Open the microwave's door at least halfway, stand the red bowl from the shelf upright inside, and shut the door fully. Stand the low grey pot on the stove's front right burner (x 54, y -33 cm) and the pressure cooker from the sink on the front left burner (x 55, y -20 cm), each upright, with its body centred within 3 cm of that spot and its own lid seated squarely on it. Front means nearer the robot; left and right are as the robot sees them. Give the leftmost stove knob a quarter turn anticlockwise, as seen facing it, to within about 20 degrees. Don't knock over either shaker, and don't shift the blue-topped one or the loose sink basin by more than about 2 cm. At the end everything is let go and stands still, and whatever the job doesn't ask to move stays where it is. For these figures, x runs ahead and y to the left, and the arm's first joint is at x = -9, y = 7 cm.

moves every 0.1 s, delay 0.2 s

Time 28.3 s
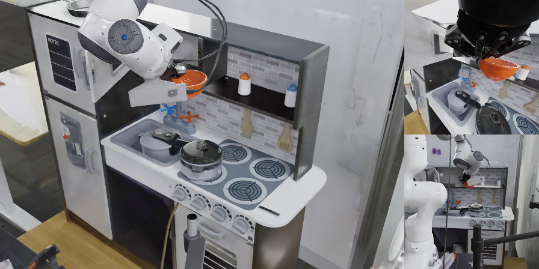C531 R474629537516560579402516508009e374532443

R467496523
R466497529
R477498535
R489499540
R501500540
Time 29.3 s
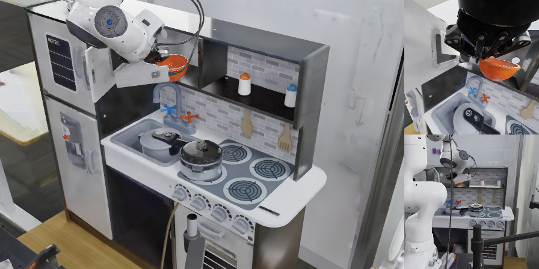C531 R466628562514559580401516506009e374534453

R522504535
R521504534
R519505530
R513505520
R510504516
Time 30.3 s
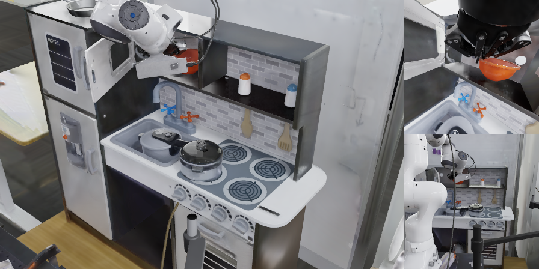C531 R477630578517559579402517508009e380543468

R503507506
R502509505
R501508504
R500505504
R499502503
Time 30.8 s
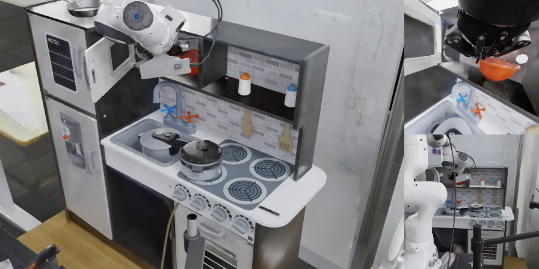C531 R478632579517559579402517508009e381545470

R498500503
R498500502
R498500501
hold
hold
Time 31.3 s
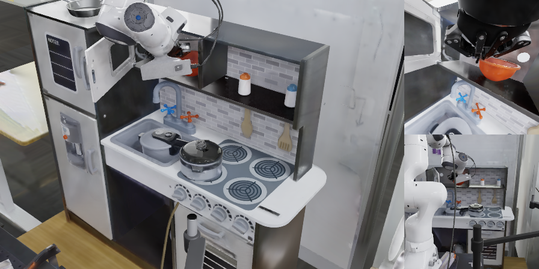C531 R478633580516559579402516508009e382545470

hold
hold
R498501500
hold
hold
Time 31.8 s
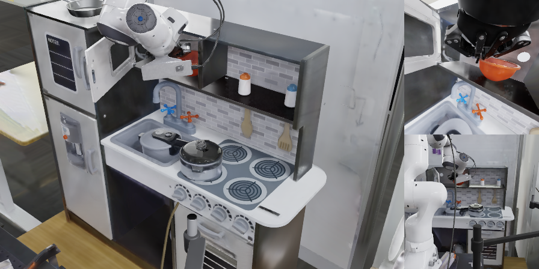C531 R478633580515559580401516507009e383546470

hold
hold
hold
R500501499499500500521
R500501499499500500521
R500501499499500500521
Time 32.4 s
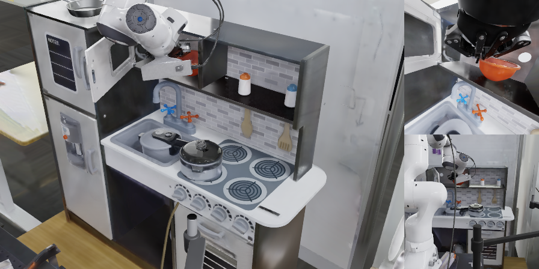C531 R478633580515558580402516507014e383546470

R500500499499500500512
R500500499
hold
hold
hold
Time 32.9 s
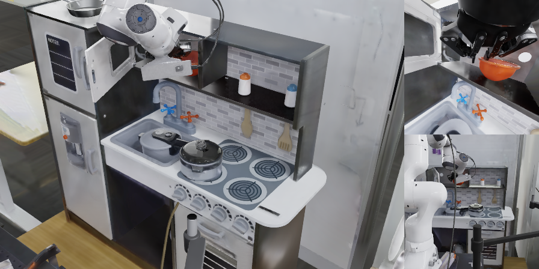C531 R478633580515558580402516507031e383546470

hold
hold
hold
hold
R497493490
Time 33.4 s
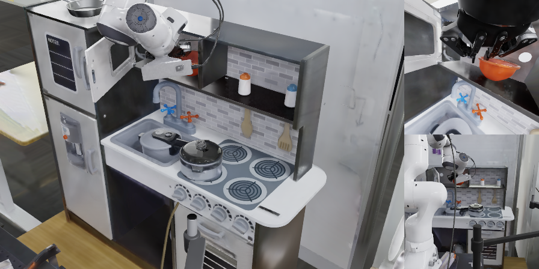C531 R478633580515559579402516506031e383545470

R495487481
R489483469
R482479460
R480481463
R475480460500500501470
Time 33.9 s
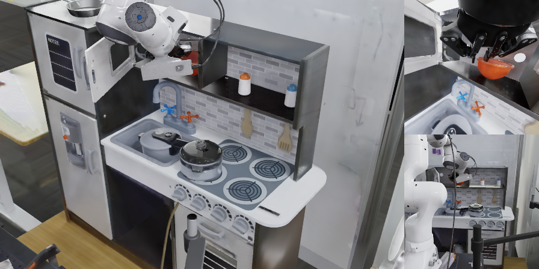C531 R478631574516560579402516508031e381543466

R472481459498501501470
R470480456496502501472
R475484466497502501482
R474478470492506504492
R476475473488508507500
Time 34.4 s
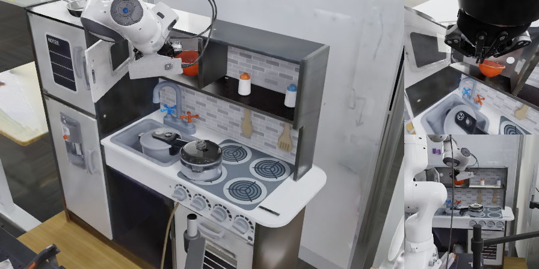C531 R471625561516562577401514509000e375535455

R480477480489508506500
R480473482489510506500
R485479485493508505500
R485477481490511506500
R483473478487512508500
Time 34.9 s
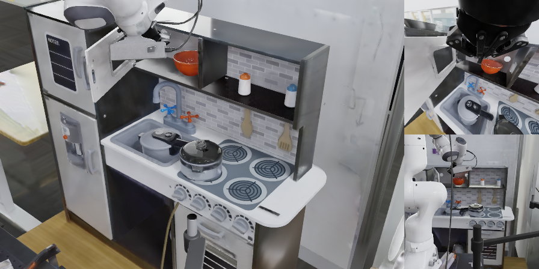C531 R465617554517575563402508516000e369531443

R479469475484514510500
R471465476484517511500
R467463478486520511500
R461467485490521508500
R458473492494522506500
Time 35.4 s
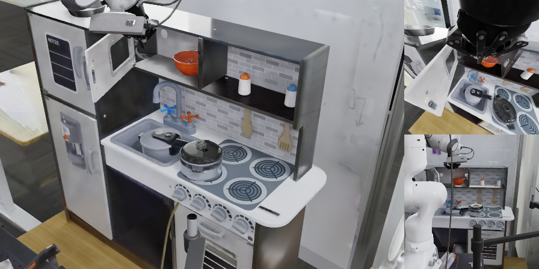C531 R457609547517588545405503532000e365529435

R463481496496518504500
R461487498498518502500
R460490498499519501500
R462492497500518501500
R458491497501519501500
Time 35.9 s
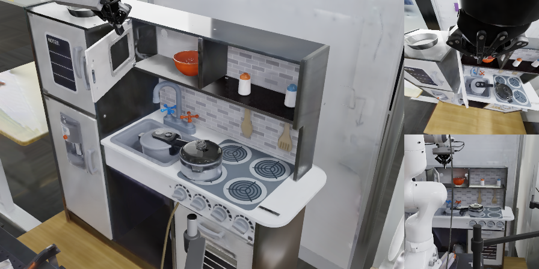C531 R443601546523591534416501554000e359528427

R457490497501520500500
R461491496501518500500
R460499498501518500500
R461508499500519500500
R469511498500515500500
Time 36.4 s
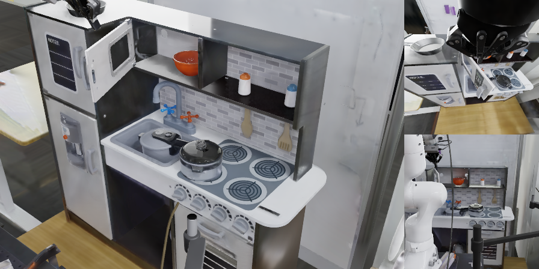C531 R427598548530591529431500572000e354528424

R484524498500510500500
R499533497500506500500
R508535497500503500500
R522528495
R533520493501500499500
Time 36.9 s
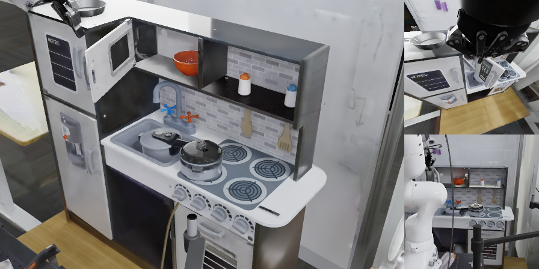C531 R420608547534591524441501581000e351528424

R543513490
R548508491502497499500
R550504493502495499500
R551503495502495499500
R537502499501496500500
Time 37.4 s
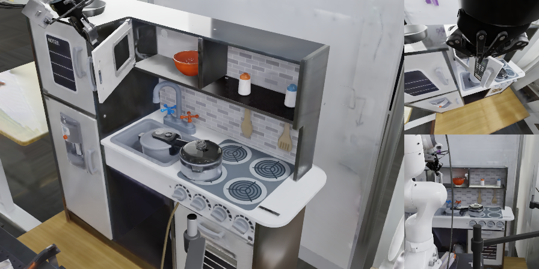C531 R433612543535590525442501581000e354528426

R537500505501496500500
R540499511502495500500
R547498514502495500500
R540499513502496501500
R542499516502496501500
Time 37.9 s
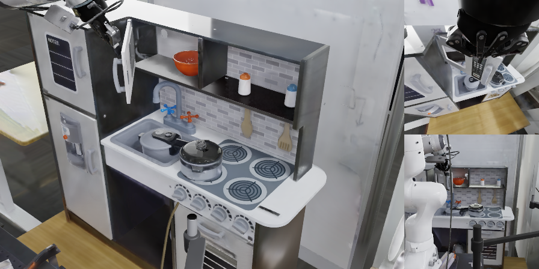C531 R449613540536590526439501579000e359528430

R544499520502495500500
R545499522502495500500
R548499525502495500500
R549500527502496500500
R544500528501496499500
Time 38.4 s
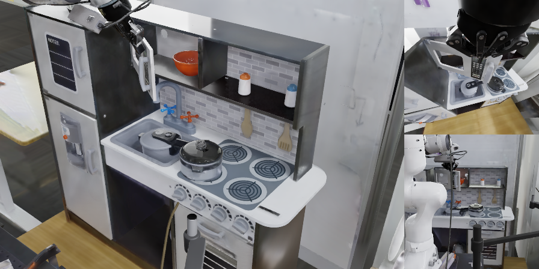C531 R461613543535589528436501577000e365529437

R539500527501496499500
R533500527502496500500
R530499526502496500500
R528499524502497500500
R525499522502497500500
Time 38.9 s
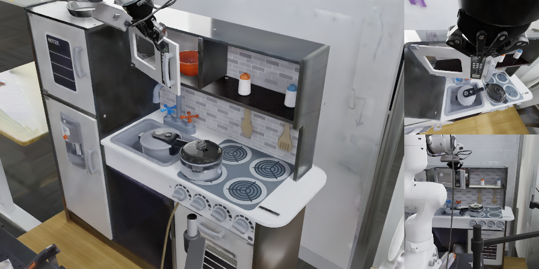C531 R473613550535589529434501575000e371532446

R521499520501497500500
R516499516501497501500
R513499514
R511500513
R511500512
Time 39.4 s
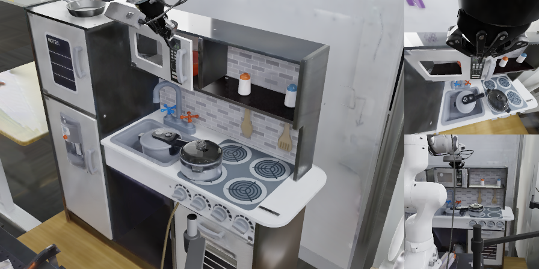C531 R479613554536588531433501574000e375534451

R511500512
R511500513501497501500
R509500511501497502500
R506501509
R505500507
